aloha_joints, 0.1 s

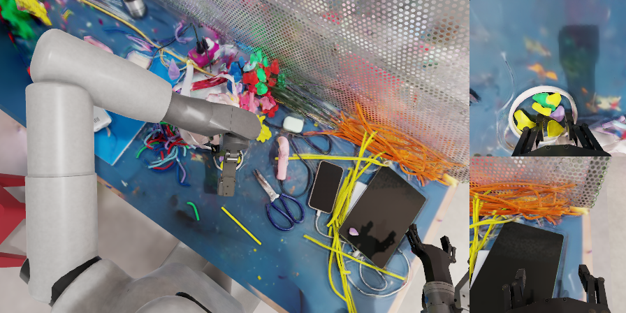R joints -5 16 24 -116 -9 55 47, 471 -332 118, 81 21 -55, 25 -97 -1, 72. L joints -108 36 138 -105 -10 5 -60, 346 213 12, -8 13 -99, -56 81 15, 29. Camera 201 62 846, 19 14 -97, 60 -80 0
[-1.892, 0.636, 2.409, -1.838, -0.172, 0.081, -1.050, 0.40, -0.095, 0.276, 0.416, -2.031, -0.153, 0.953, 0.828, 1.00]

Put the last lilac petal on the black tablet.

[-1.844, 0.816, 2.345, -1.925, -0.040, 0.083, -1.012, 0.39, -0.095, 0.276, 0.416, -2.031, -0.153, 0.953, 0.828, 1.00]
